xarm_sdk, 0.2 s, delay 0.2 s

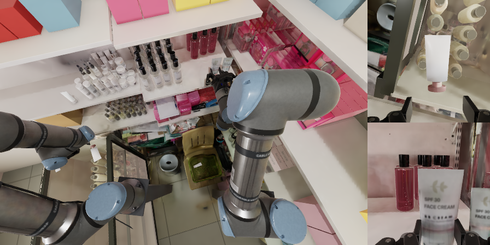R 663 -88 73, 97 21 -10, 21 -98 3, 44. L 238 712 -180, 12 8 -99, -59 81 -1, 66. Camera 76 2 650, 41 9 -91, 9 -99 -6
right.set_servo_cartesian([662.7, -87.7, 72.9, 163.4, -84.1, 28.8])
right.set_gripper_position(426)
left.set_servo_cartesian([238.3, 711.9, -179.8, -179.6, 7.9, -143.6])
left.set_gripper_position(641)

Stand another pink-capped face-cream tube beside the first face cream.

right.set_servo_cartesian([664.4, -86.8, 72.9, 162.0, -84.1, 30.2])
right.set_gripper_position(46)
left.set_servo_cartesian([238.4, 711.9, -179.7, -179.6, 7.9, -143.6])
